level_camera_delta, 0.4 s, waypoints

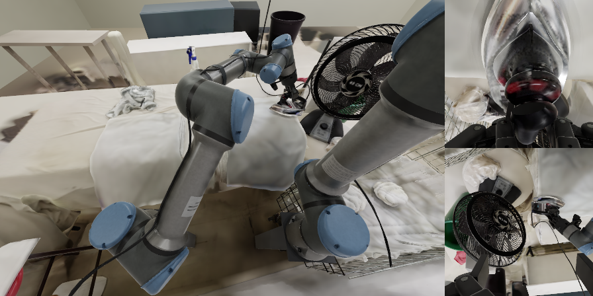R 549 -62 296, -2 88 48, -100 -2 0, 87. L 386 519 695, 48 88 -1, -11 7 99, 31. Camera 660, -1 82 57, 100 1 0

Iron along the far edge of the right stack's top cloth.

R500500500500500500501 L470498499499500502470
